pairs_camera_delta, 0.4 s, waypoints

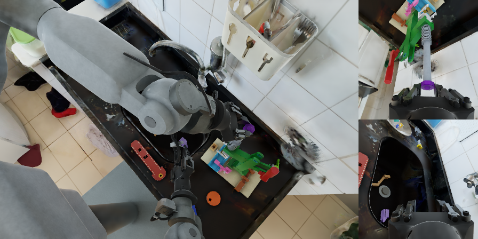R 9 112 771, -1 -66 75, 54 -64 -55, 43. L 183 25 566, 71 19 68, -7 -94 34, 27. Camera 1080, 0 -34 -94

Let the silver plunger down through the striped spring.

R: position x=+0 y=+0 z=+0 grip=+1 | L: position x=+0 y=+12 z=+32 rotation rx=+0.4 ry=+0.3 rz=-0.1 grip=-27
